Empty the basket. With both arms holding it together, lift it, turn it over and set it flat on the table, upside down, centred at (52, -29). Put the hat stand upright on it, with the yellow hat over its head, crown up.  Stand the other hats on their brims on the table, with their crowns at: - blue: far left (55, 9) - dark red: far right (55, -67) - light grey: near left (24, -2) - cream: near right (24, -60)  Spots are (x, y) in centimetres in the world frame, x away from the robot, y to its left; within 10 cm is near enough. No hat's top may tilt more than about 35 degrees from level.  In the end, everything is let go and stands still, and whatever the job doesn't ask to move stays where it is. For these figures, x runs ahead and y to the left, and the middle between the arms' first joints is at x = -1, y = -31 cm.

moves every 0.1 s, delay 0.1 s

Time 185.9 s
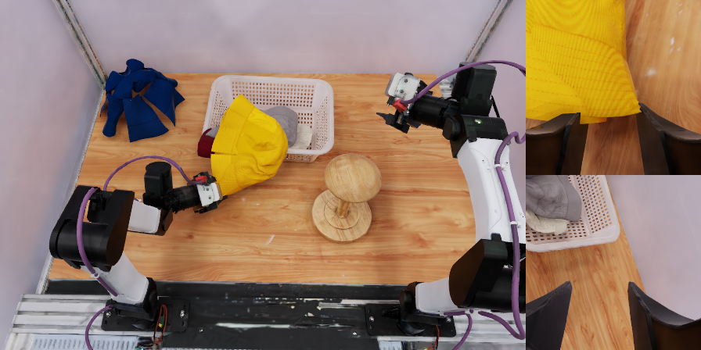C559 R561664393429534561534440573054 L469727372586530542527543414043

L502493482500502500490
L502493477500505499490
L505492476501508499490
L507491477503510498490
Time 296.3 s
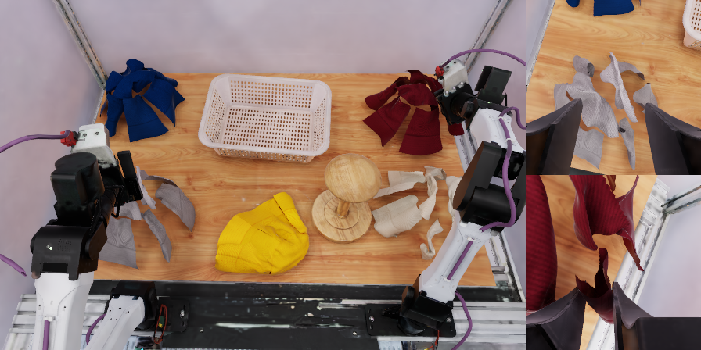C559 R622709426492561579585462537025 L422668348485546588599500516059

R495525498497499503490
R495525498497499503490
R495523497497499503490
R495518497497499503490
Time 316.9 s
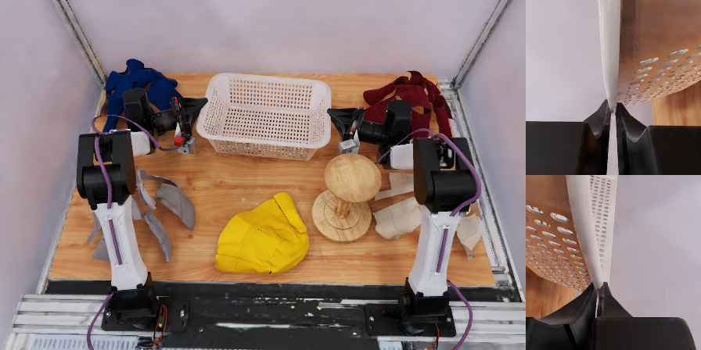C559 R539706420407508536497401515006 L456704430594507532497599486005

R500452503491500505496 L499456502490499495496
R500453503487500507496 L499456501486499494496
R501454502484501508496 L499456501482499492496
R501456500481500509496 L499459500479499492496
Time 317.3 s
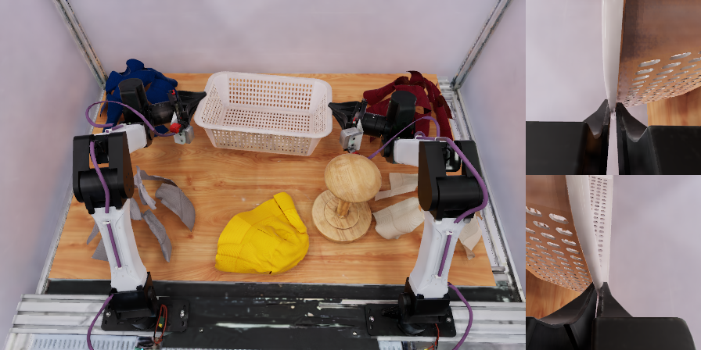C559 R539700420407509536501404528005 L455699430594508532502596472005

R501459499479500509496 L499461498477499491496
R501461499479500509497 L499465497477499491496
R501462498479500509497 L500469496477499491495
R502464499479501509497 L501472496478499492495
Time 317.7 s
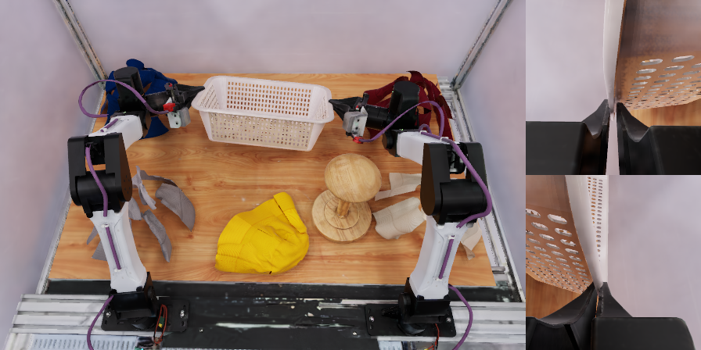C559 R538697420407510535509413549005 L455694430594508532510586450006

R502464499480501509497 L501475495479499492495
R503463500481501509497 L501476494480500492495
R504462501482501508496 L502476493481500493494
R504461503483502508496 L503476492481500493494
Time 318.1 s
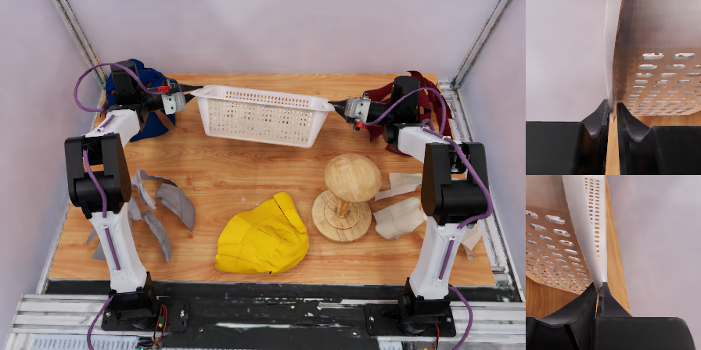C559 R538696419406512533515429569005 L454692429594509532517571431007

R505461504483502508496 L503476491481500493494
R505464504482502508496 L503477490481500493494
R505465504482502508496 L504477489481500493494
R505468505482502507496 L504477489481500493494
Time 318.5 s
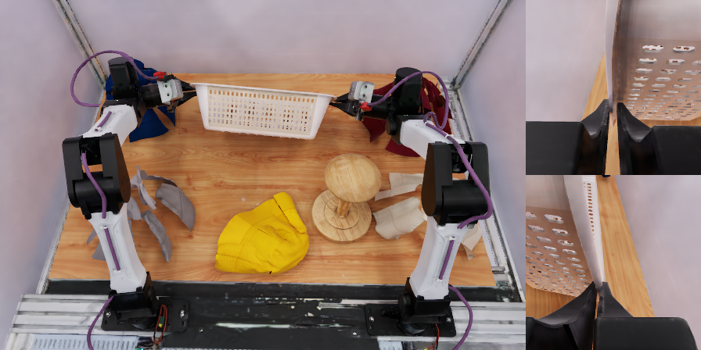C559 R538693419406512532521446582006 L454691428594511532522554419007

R505472505481502507495 L504478489481500493494
R504475505481502507495 L504478489481500493494
R504479505480502507495 L504478489481500493494
R504484505479502507495 L504479489481500493494
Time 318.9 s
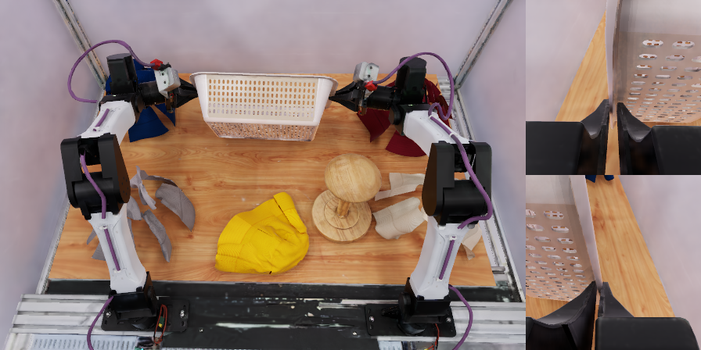C559 R538689420406513532525464590007 L454690426594512532526535410007

R503487505479502508495 L503480489480500493494
R503488504479502508495 L503480490480500493494
R503489503479502508495 L504481490480500493494
R503488503479502507495 L504484492480500492494
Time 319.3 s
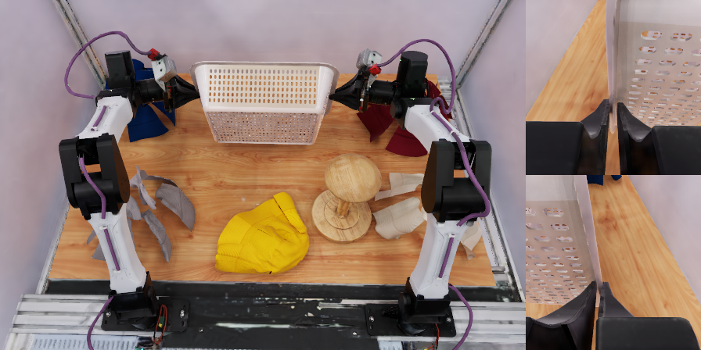C559 R538688420406514531529485595007 L454689424594513531529515406007

R503487503479502507495 L505488492479500492494
R503487502480502507495 L505490494479500491494
R503488502480503508494 L505492495479501491494
R502489501480502508494 L505495495478501490494
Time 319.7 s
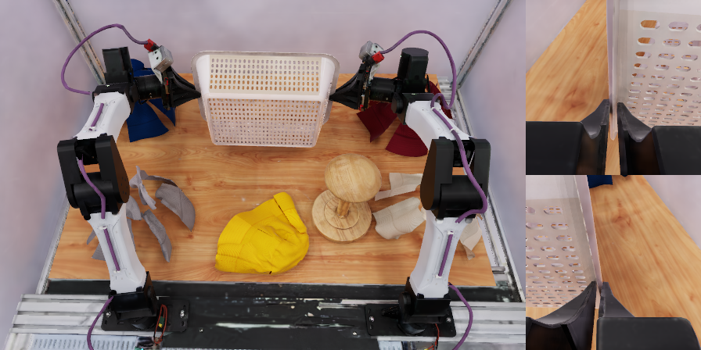C559 R538688420406514530531507595007 L454686422594514532532496405007

R502489502480502508494 L505498496477501490494
R502487504487502506494 L505502497483502492494
R502485504493502504494 L505503498488502494494
R502483505499501503494 L505503498493503495494
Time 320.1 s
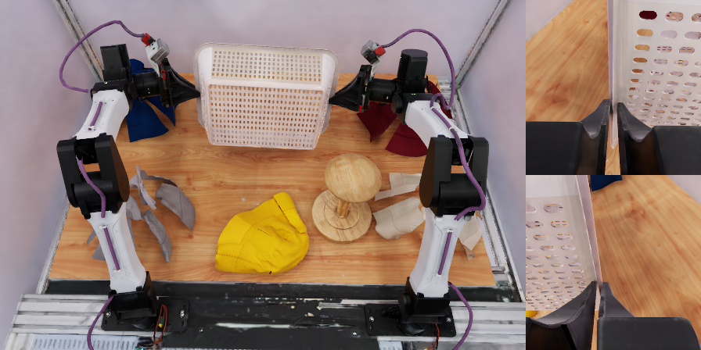C559 R538690418405514529532528591007 L454685421594513531534478409007

R502482505 L505502499496503496494
R502482505503500501494 L505502499498503497494
R502482506505500501494 L505502500499503497494
R502483506505500501494 L505502500500503498494
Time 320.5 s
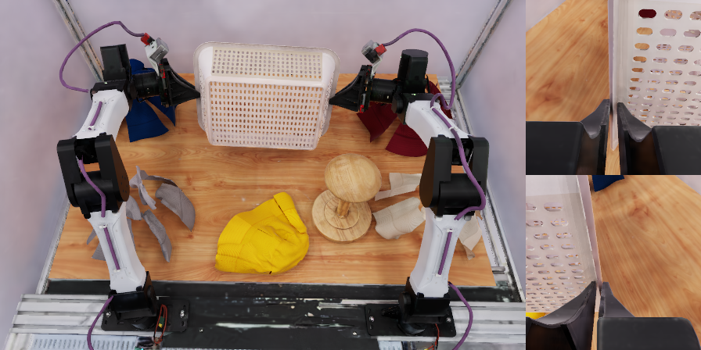C559 R539690418405514529532533589007 L454685421594513531533473410007

R501485505505500501494 L505503500500503498494
R500489503505499500494 L504503500
R500491502505499500494 L503504501
R499493501504499500494 L503503501
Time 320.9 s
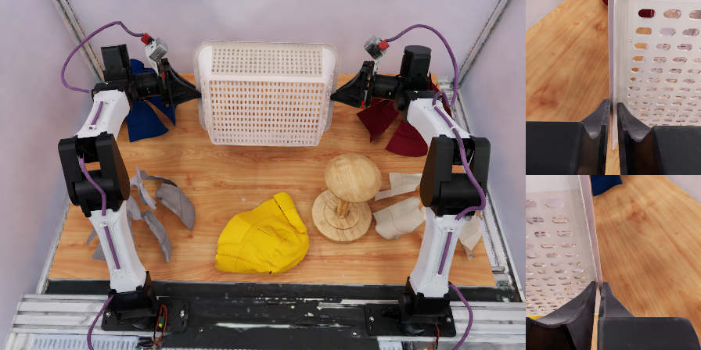C559 R539687420405513530533532589008 L455685420596510528530472409007

R498497500503499500494 L502503502
R498499499 L502503502
R498499499 L501503502
R498500498 L501503502
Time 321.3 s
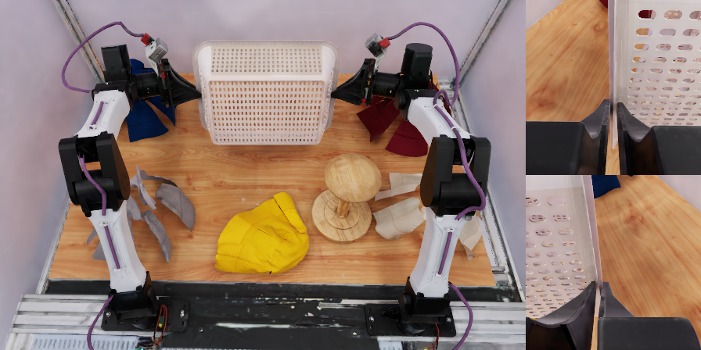C559 R540686420406513530533530590008 L455685420596509527529472409007

R499500498 L501503502
R498500498 L501503502
R499500498 L501503502
R499501498 L501503502
R499501498 L501502502
R498501498 L501502501
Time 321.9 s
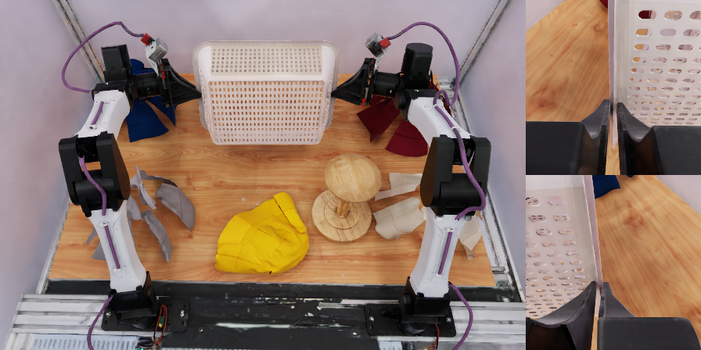C559 R540686420406512530533529590008 L455685420596509527529472408007

R499501498 L501502501
R498501498 L501502501
R498501498 L501502501
R498501498 L501502501
R498501498 L501502501
R499502497494499502494 L501503500493498500494
R499503496488500504494 L501504500487498498494
R498505495482500506494 L501506499482497496494
R498506494478500508494 L501506498477497494494
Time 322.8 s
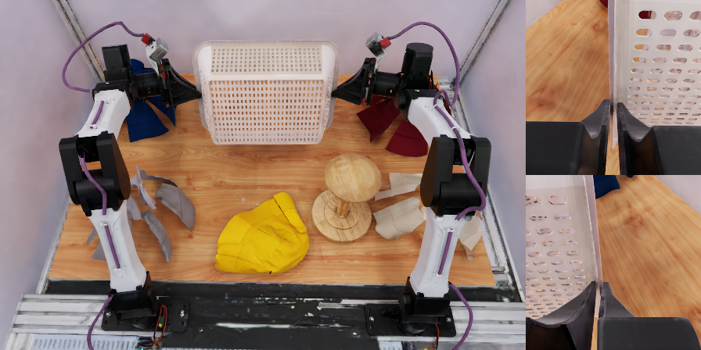C559 R540685420406512531533531589008 L455685420596510527529469409007

R497509494474500509494 L500506497475497493494
R497512493473500509494 L500506497475497493494
R496515493471500509494 L499506496474497492494
R496517493471500509494 L499505495474497492494
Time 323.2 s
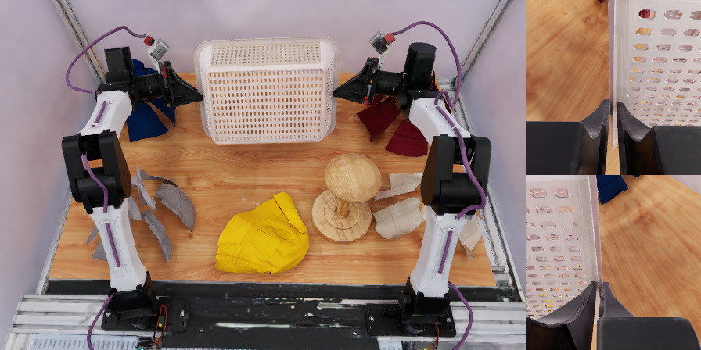C559 R540685420405510530531547583007 L456687420596510527528451417007

R495519493470500509494 L499504494474497492494
R495521492469501509494 L499505493473498492494
R494524491468501509494 L498506492472498491494
R494527491466501509495 L498507492471498491494
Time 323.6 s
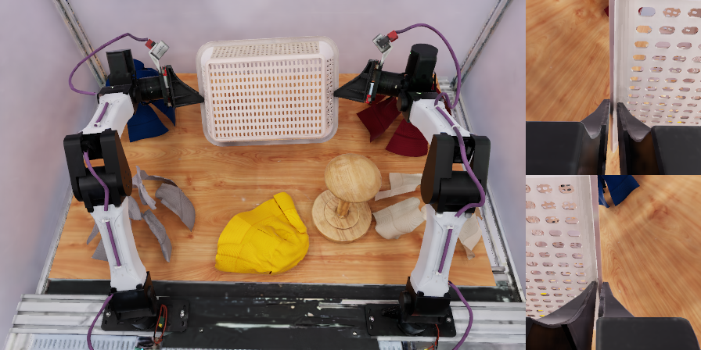C559 R541684419405508529527564572007 L456689420596510527527435429007

R493530491465501509505 L498508491469497490505
R493532491464502509500 L497508491468497490500
R492535490463502509500 L497510490468497489500
R492535490464502509500 L496510490468497489500
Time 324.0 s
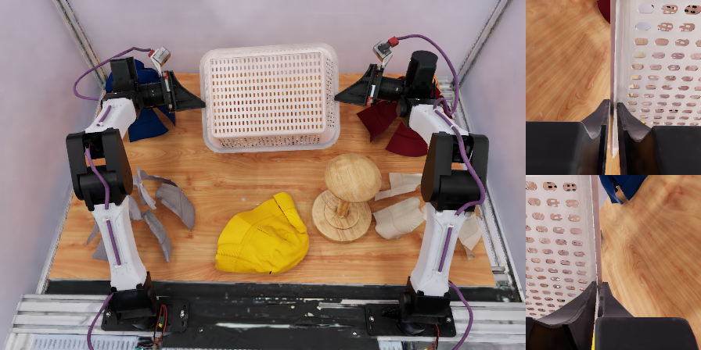C559 R542687417404507529522582553006 L456693418596510527523417449007

R492536491466502508507 L497512490471498490500
R493537492469502508500 L497511491473498490500
R493537492474501506500 L497511491479499492507
R493537492479501505500 L497511490484500493500
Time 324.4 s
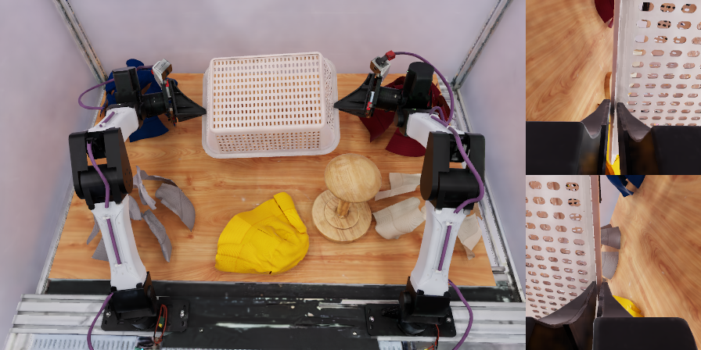C559 R542693415404506528515594530006 L456699416595510528517405474007

R493538493483501501514 L497512491489501496514
R493538493487501499500 L497513490493501499500
R494540493489501495500 L496516490495502502500
R497545494489502492493 L494518490496502505492
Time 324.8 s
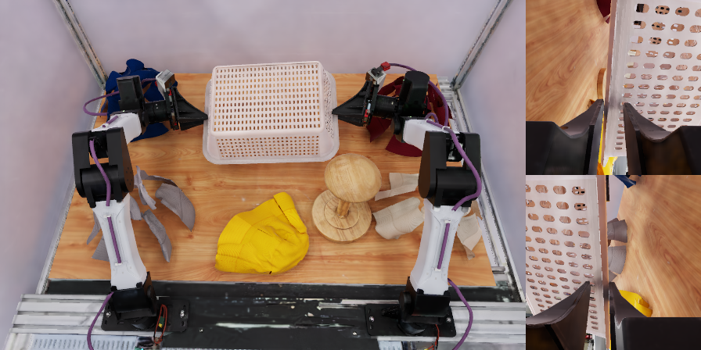C559 R541697413404506526512597521019 L457704414596511527515402486019

R498550495489502490495 L493519494498501507493
R498551497490502488495 L493520495500501509494
R498551500492503486500 L494522495501500511500
R498551501494503484500 L494524497501500512500
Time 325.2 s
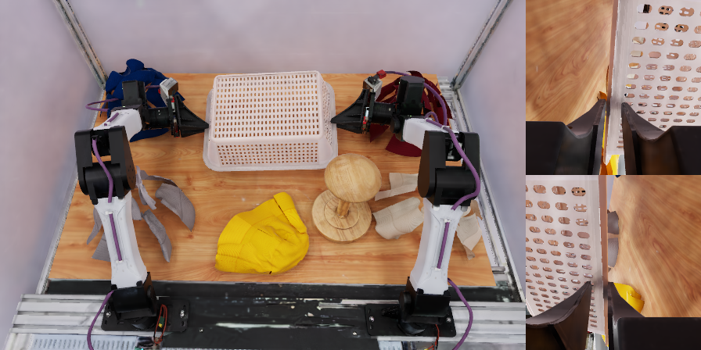C559 R541704411403512523516597516016 L457711413596517524520403489015

R499553500494504482500 L494526498502500513500
R499554500495504481500 L494526499502500514500
R499555499494503481500 L494524499502500514500
R499552497494502482500 L494520500502500512500
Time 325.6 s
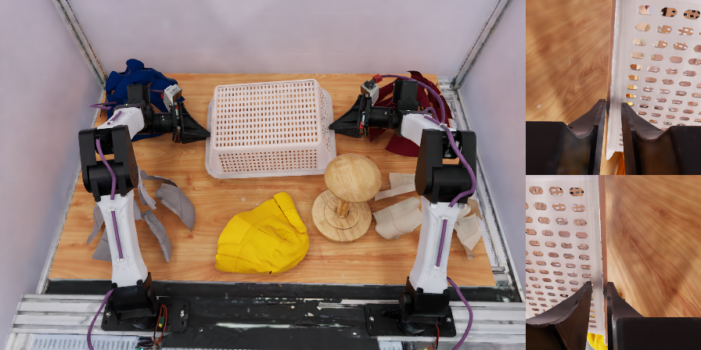C559 R541712412405522524526595517016 L456720412593529523532406489015

R499544496494502485500 L495512501502500509500
R499540494494501486500 L495508502503500507500
R498535494494501488500 L495505502503500505500
R498534494494500489500 L495504503503500504500
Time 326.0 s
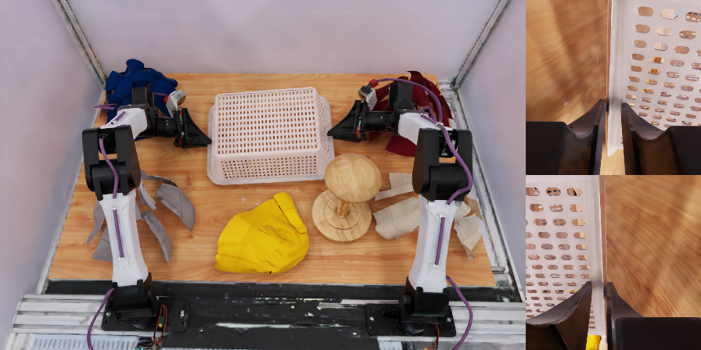C559 R541720412408531525535592517015 L456727411590538522541410489015

R498531494494500491500 L495502503502500502500
R498530493494500491500 L496501503502500502500
R498529493494500492500 L496500503
R498528493494500491500 L496500503502500502500
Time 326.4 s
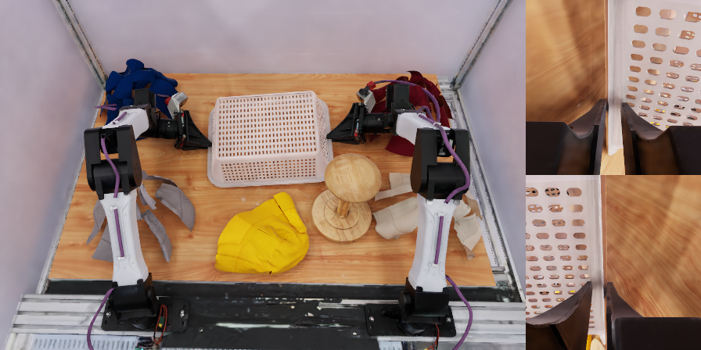C559 R541723412410535525540590516015 L456730411588542522545411488014

R498527493495500492500 L496501503
R498525493495500493500 L496500503
R497521493495499494500 L496498503
R497520492495499495500 L496497502
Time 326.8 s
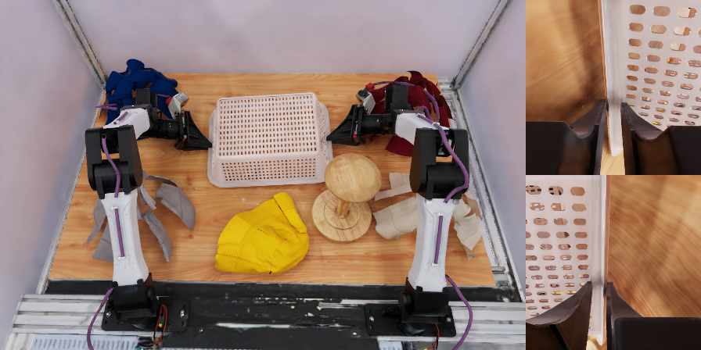C559 R541726413411538526543589516015 L456731411587544521547412487014

R497519492494499495500 L496497502
R497518492494499496500 L496496502
R497518492494499496500 L496496502
R497516492495499497500 L496496502
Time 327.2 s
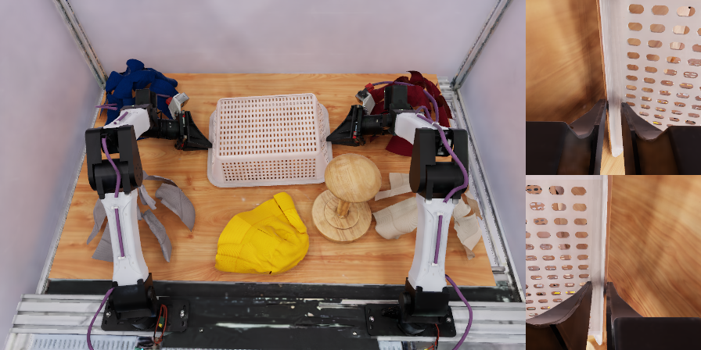C559 R542727412412540525544588516015 L456731411587544521547413487014

R497511493496499498500 L497495502
R497505495496500499500 L497495502
R497504495496500500500 L497495502
R497503495496500500500 L497495502
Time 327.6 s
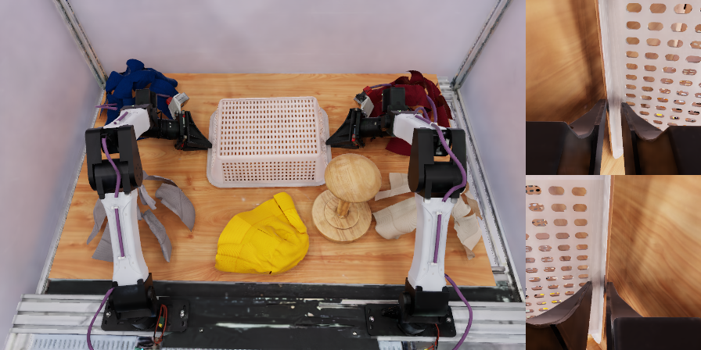C559 R542730412413543525547587515015 L456731411587544521548413487014

R497502495496500501500 L497495502
R498501495496500501500 L498496501
R499500497497500502500 L500496500
R500498499 L501497500
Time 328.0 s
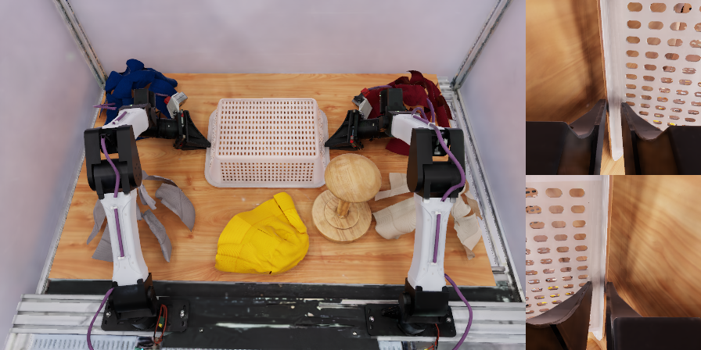C559 R541731411413544523548587513015 L455731412587544522548413487014

R501496501 L501497500
R501496501 L501497500
R501496501 L501497500
R501496501 L501497500
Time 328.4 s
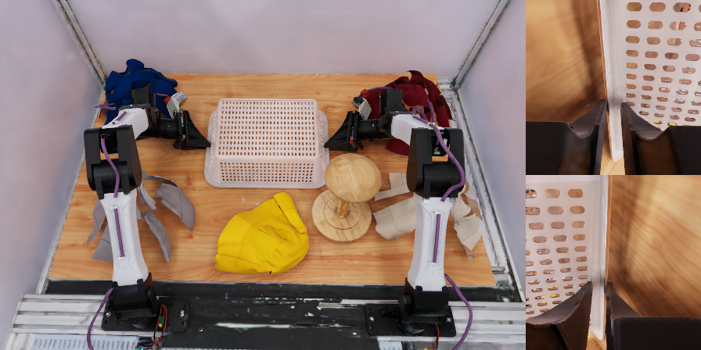C559 R541732410413544523548587512015 L455731412587544522548413487014

R501497501 L501497500
R501497501 L501497500
R501497501 L501498500
R501497501 L501498499
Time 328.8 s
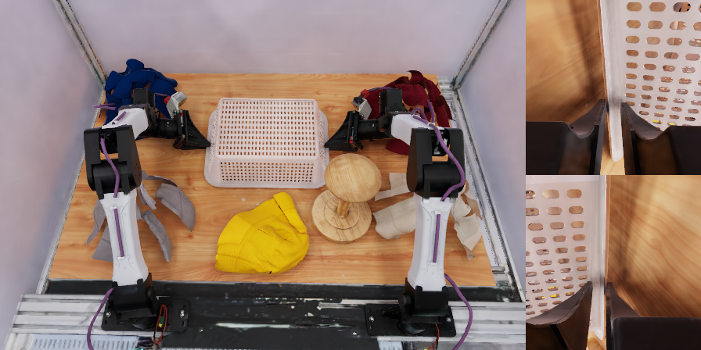C559 R541731410413544522548587511015 L455731412587543522547413486014

R501497501 L501499499
R501497501
R501497501
R500498500
hold
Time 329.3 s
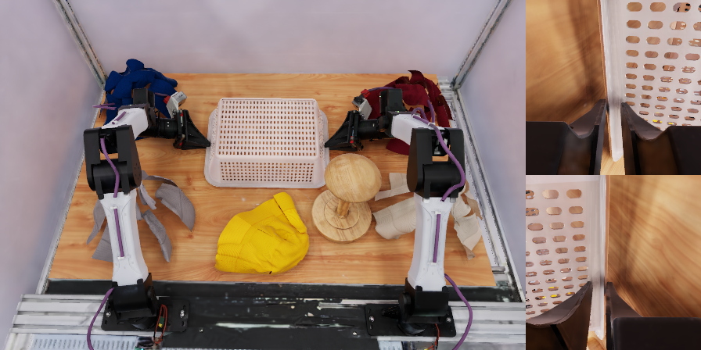C559 R541731411413544523547588512015 L455730412588543522546412486014

hold
hold
hold
hold
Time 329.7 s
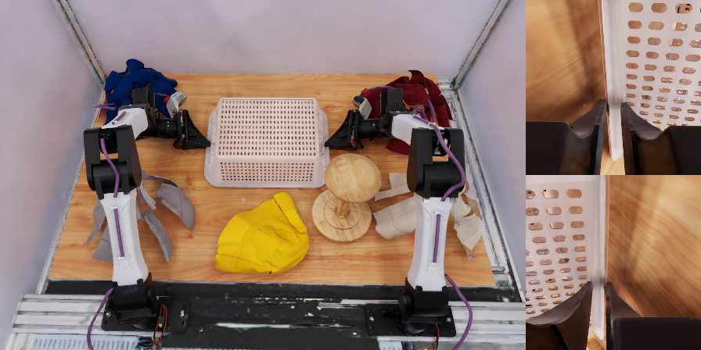C559 R541731411413543523546588513015 L455730412588543522546412486014

R506499498500500499504 L495499499500500501504
R511498497 L489498498
R515491495500500499507 L485490496500500501508
R519485493500501499505 L481482494500500501505
R520472492500501498510 L479470493501499502511
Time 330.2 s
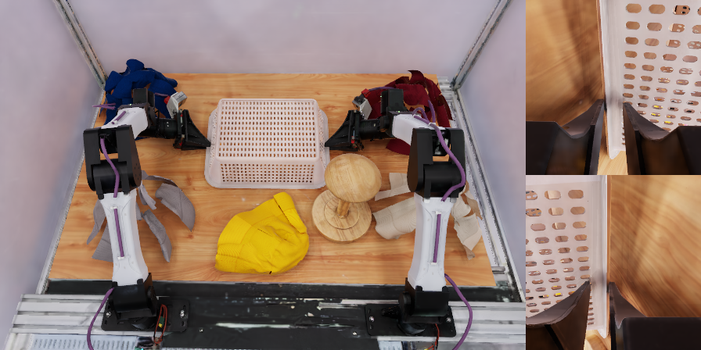C559 R541730410411541521544589512020 L455729410589541520544411487020

R521460493501502496507 L478460493502498503508
R521443492504507497514 L479441492506492502516
R520428493508512498510 L481426492510487501511
R518418492511517500517 L482417490512482499517
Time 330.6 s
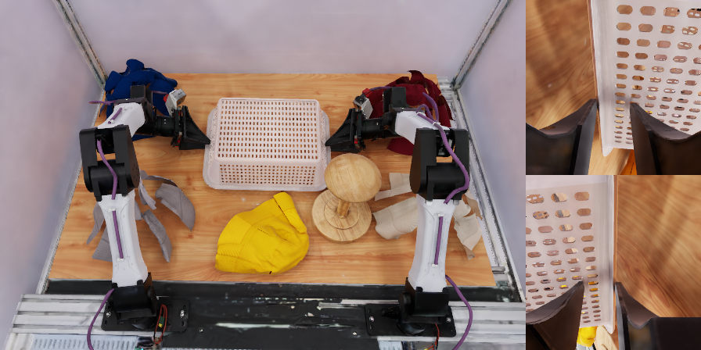C559 R540722405410539518541591510034 L456720406590539519542410488035

R516414496513521501510 L482417495512478497510
R516417501514523502517 L486424497512476496518
R518421504514526503510 L490431497511474494512
R523439509514523499511 L499450494506478494513
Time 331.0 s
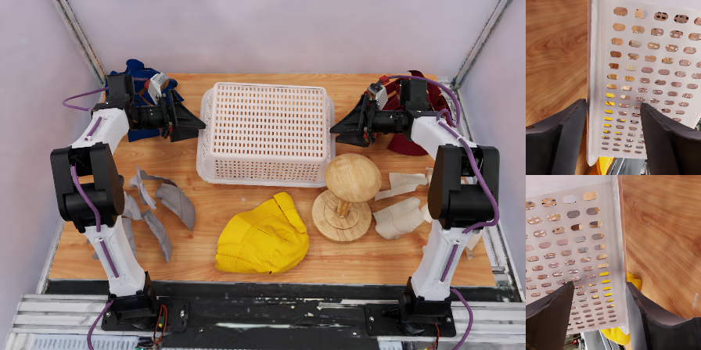C559 R541698398410531531537592513054 L456693398588531535538409484055

R526455512514520496500 L506464494504482495505
R527467514515517493500 L513476495501486496500
R526485515511516492500 L509491501499488499500
R529493514511515489500 L508496501499487500500
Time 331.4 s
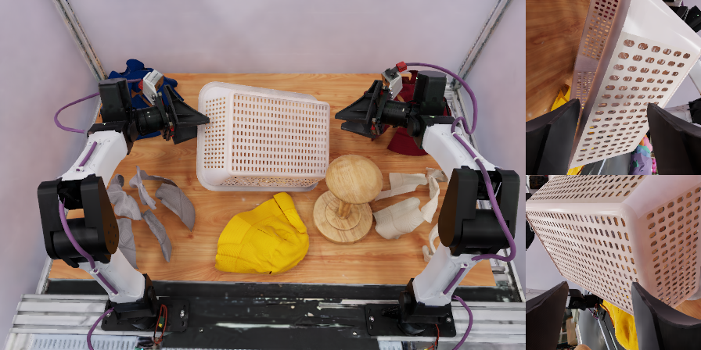C559 R541681395412523541534591522060 L464679388589521540528405485064

R531495515513514486500 L507498500500486501500
R534494514515514484500 L513499494499485500500
R533495514514514484500 L508498501501485501500
R535495514515514483500 L508495504503484501508
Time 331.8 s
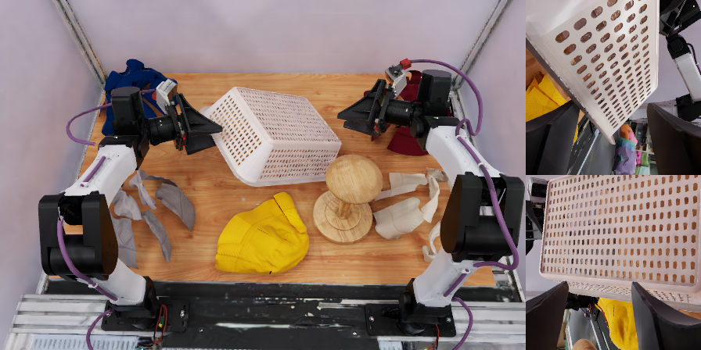C559 R543680394412523542537588528060 L471678381591519537524404490064

R536496514516513482500 L508496506503483500508
R539495514517513481500 L514498500501483500506
R537495515515514483500 L509498506502484500500
R538493514516513482500 L509495508503483500500
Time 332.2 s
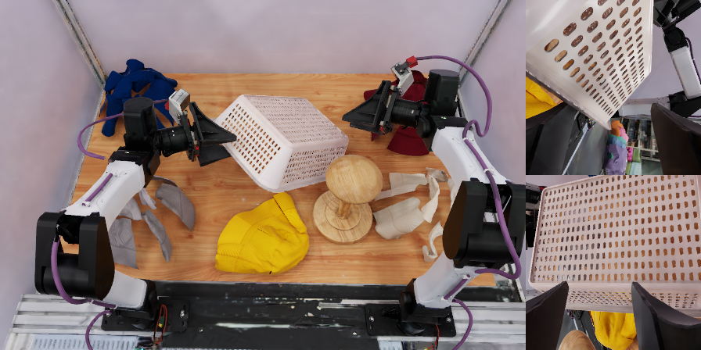C559 R546679393414524544542583537060 L480676372592517535521402492071

R538491513517513481500 L509495509503482499500
R540490513518513480500 L516497503501482498500
R538491514516513482500 L510496507502482499500
R538490513516512481500 L510494510502481498508
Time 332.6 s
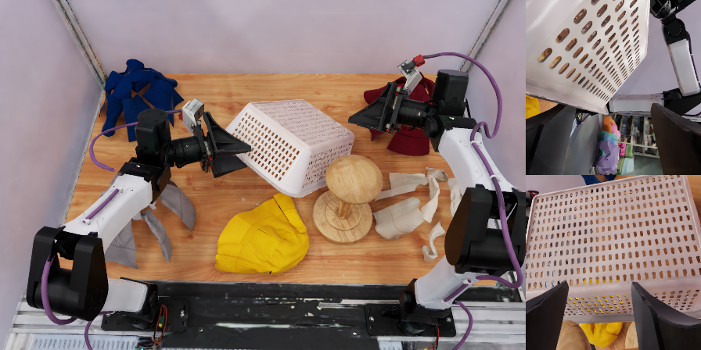C559 R549677391415525547548575546060 L488674364593515533518402495071

R539490513516512480500 L511494512502480497508
R541490511517512479500 L518496507502481496506
R539491512515512481500 L512497512502481497500
R539491510516512481500 L513498517503481496500
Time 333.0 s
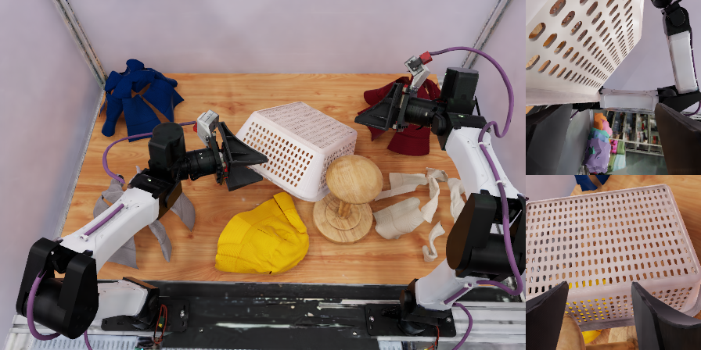C559 R553675391417526549553565555060 L497673355594514531515401499079

R540491510516512480500 L516501520503481496500
R541491509517512479500 L524507516502483495500
R539491510514512481500 L517508520502483496500
R539491509515511480500 L517512526502482496500
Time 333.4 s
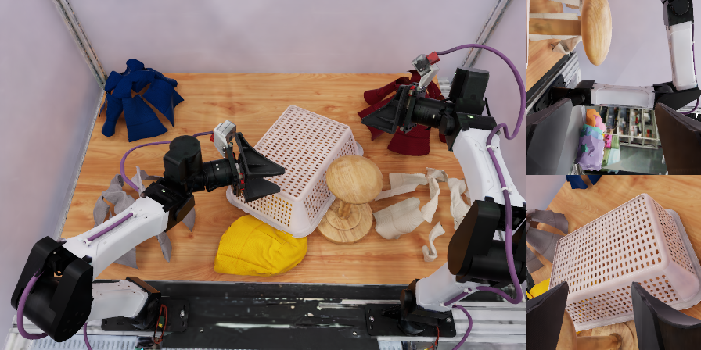C559 R556673390418527551557554562060 L506673348596510527511401500079

R540491509515511480500 L519515529502482495500
R542492507515511478500 L526518526502483495500
R539492507513511481500 L520516526502484495500
R538491507513511480500 L517512528503483495500
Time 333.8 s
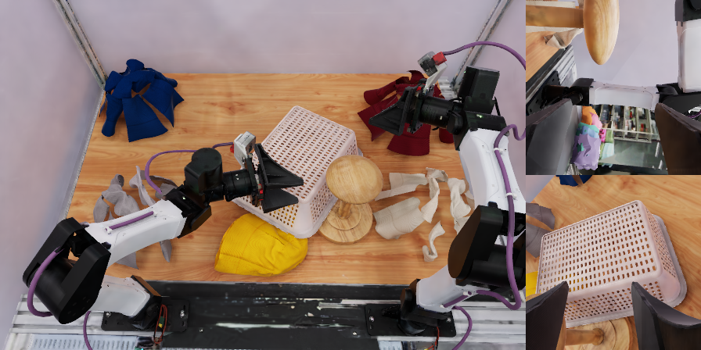C559 R560671389420528553560542568060 L516678344597509524508400503079

R537492506512511481500 L515507530504482494500
R538493506512511481500 L517507528504483494500
R537493506511511482500 L516508527503484494500
R536494506510512483500 L511505531504483494500
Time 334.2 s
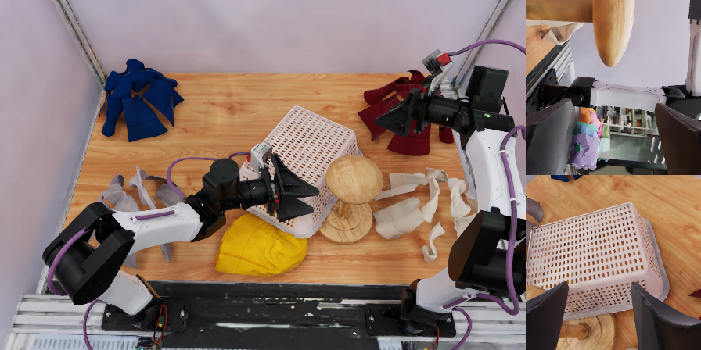C559 R563669389421529555562531572060 L524682341598507521506400504079

R534495507509512484500 L506500534505482494500
R535495506509511484500 L501496535505482495500
R536494506509511483500 L498494537505481496500
R537494505509511482500 L496493537505481496500
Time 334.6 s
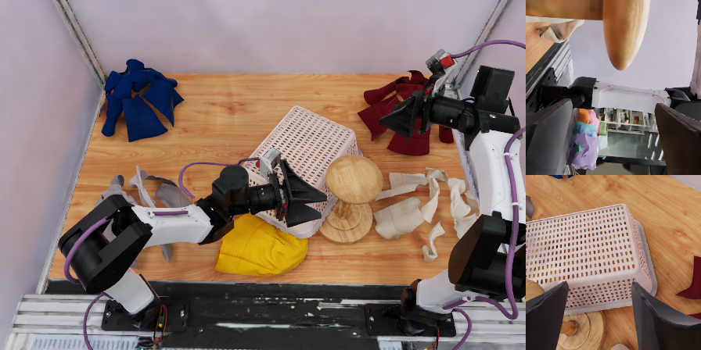C559 R566668388423529557563522574060 L527685340598505520504400505079

R536493505509511482500 L495495537504481497500
R536494504509511482500 L495495537504482497500
R535494504509511483500 L495496537504482497500
R534495504507512485500 L495497534504483498500
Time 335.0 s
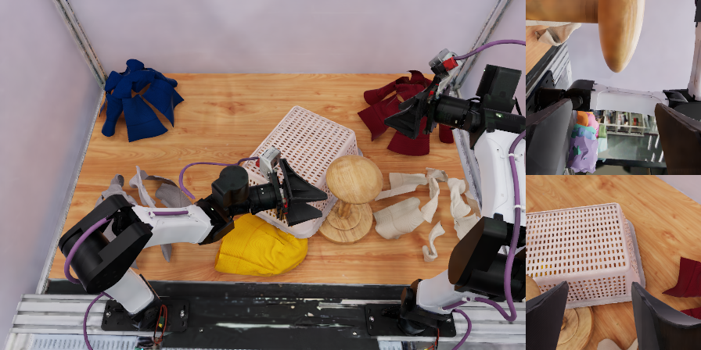C559 R568667388424530557563514576060 L527684340598504521503400504079

R531496505505512487500 L496497530503485498500
R529497506503512488500 L495497526502487499500
R529498506503512489500 L496498521502489499500
R528498506502512489500 L498499514501492500500
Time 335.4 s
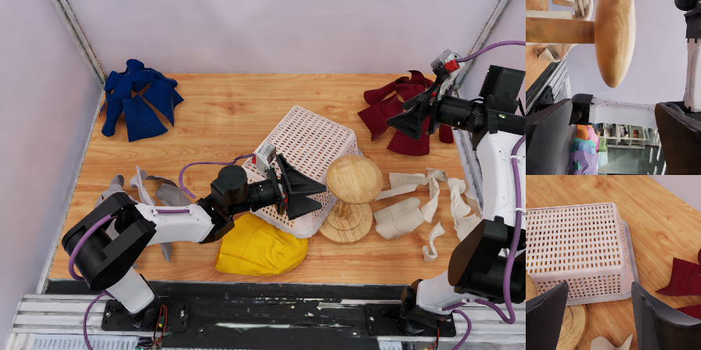C559 R569666387424530558563510577060 L527683345596501530501400502079

R529499506502512489500 L499500508501495501500
R526499506502512490500 L500501503
R519501505501510491500
R513504504500507493500
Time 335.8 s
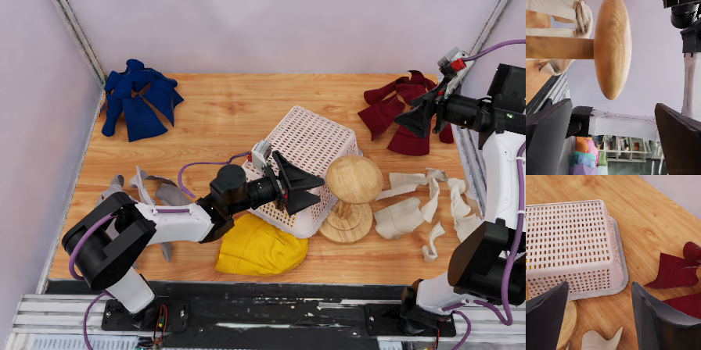C559 R573665388429531563567505574060 L526683349593501536500400501079

R509506504499505496500 L501501498
R506506504498504497500 L501501497
R504505503498503499500 L501500497
R502504502 L501499497
